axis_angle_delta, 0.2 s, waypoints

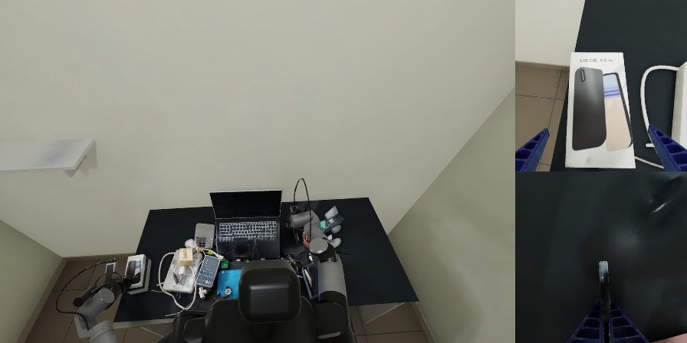R 600 -243 46, 44 4 -90, 9 -100 0, 7. L 319 650 156, 70 10 -71, 14 -99 0, 103. Camera -97 1 1313, 68 -2 -73, -5 -100 -2

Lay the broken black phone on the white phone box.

right position: 0.1 0.0 0.2; rotation: 0.25 -0.60 -0.76 0.2; gripper: 0.0
left position: 0.0 0.0 0.0; gripper: 10.3
